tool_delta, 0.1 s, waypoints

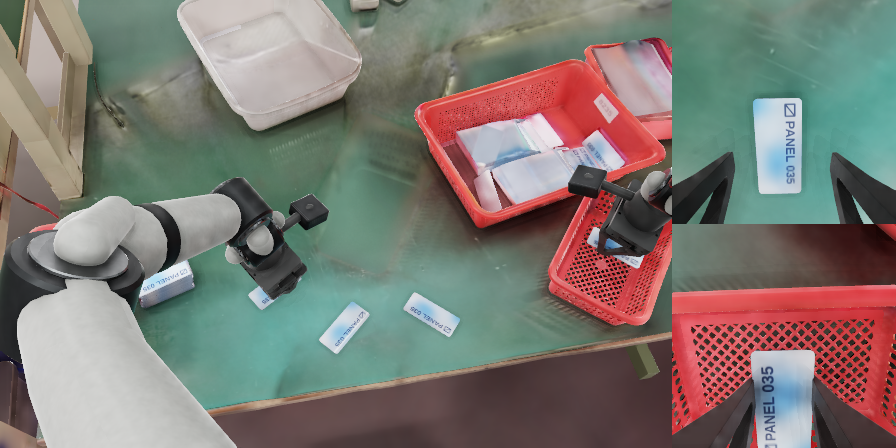R 422 784 451, -12 99 8, 55 0 83, 34. L -90 806 406, 15 98 11, 65 -1 -76, 60. Camera 850, 0 85 52, 100 0 0

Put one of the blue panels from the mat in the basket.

R493500545501502499466 L496497511501499499501
